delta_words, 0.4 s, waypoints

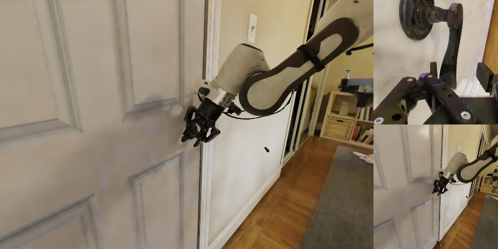R 16 257 612, -48 86 20, 62 49 -62, 55. Camera 382, 0 32 95, 100 0 0

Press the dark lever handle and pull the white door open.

R left 12 down 3 away 8 cw 1 close 53
